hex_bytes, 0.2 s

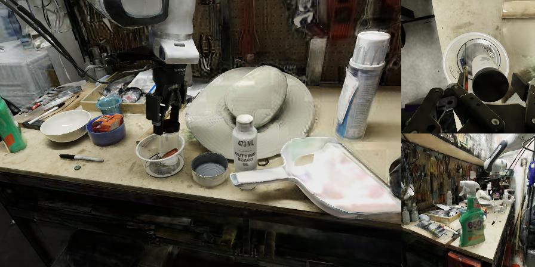R -110 347 554, -19 98 -11, 39 18 90, 72. Camera 449, -5 56 83, 100 8 0

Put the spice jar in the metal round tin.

8008008008008008002DC
